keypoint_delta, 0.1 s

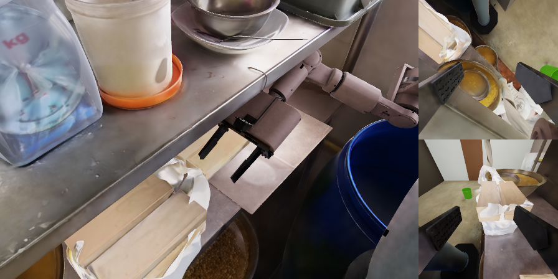R 22 523 408, -64 35 -68, -73 0 69, 82. L -238 345 3, 8 100 2, 3 1 -100, 82. Camera 775, 0 74 67, 100 0 0

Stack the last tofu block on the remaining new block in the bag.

R527502522499504502500504503
